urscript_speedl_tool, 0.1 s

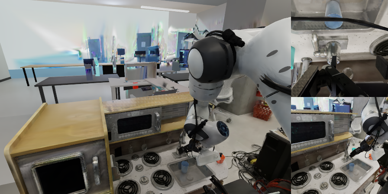R 240 590 691, -25 81 52, -93 -5 -37, 68. Camera 720, 0 33 94, 100 0 0

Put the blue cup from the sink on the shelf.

speedl(in_tool([0.072, -0.061, 0.083, -0.06, -0.27, -0.14]), a=5)
rq_move(57)
